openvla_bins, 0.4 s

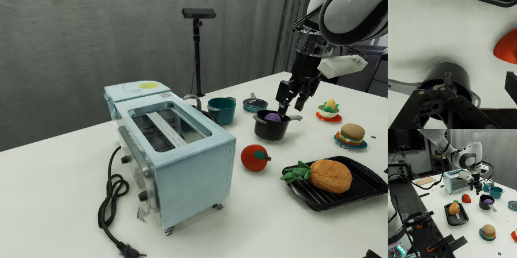R 287 -56 633, -7 81 58, -87 23 -43, 66. Camera 445, -2 -86 -52

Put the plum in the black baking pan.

130 110 181 120 186 153 202
